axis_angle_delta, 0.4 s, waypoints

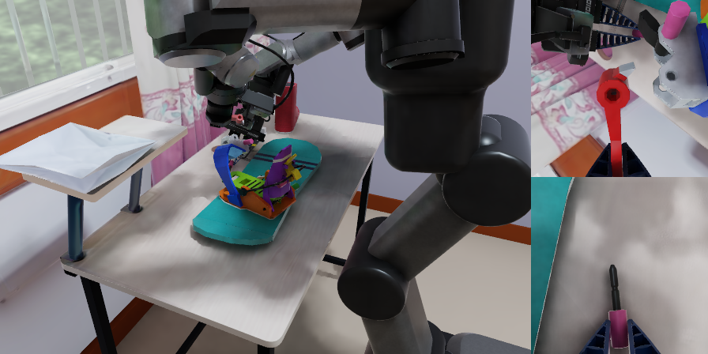R 474 -165 19, 17 51 -84, 91 25 33, 11. L 428 -20 216, 40 -60 -69, -17 70 -70, 6. Camera -64 816 601, 35 -79 -50, -91 -41 0

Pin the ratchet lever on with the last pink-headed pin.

right position: -0.1 0.0 3.1; rotation: 0.66 0.58 -0.47 0.1; gripper: 0.0
left position: 0.0 0.0 0.0; gripper: 0.0
